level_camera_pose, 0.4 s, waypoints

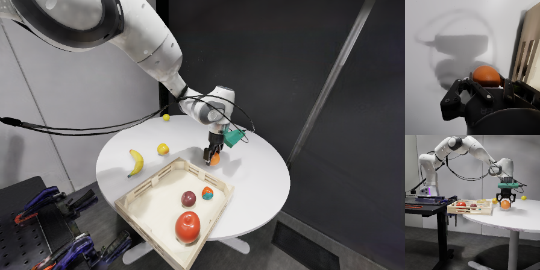R 97 442 570, 0 100 0, -59 0 -81, 67. Camera 476, 5 47 88, 99 -11 0
R524610392500600500441500419067

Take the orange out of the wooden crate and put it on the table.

R524614393500600500439500420027
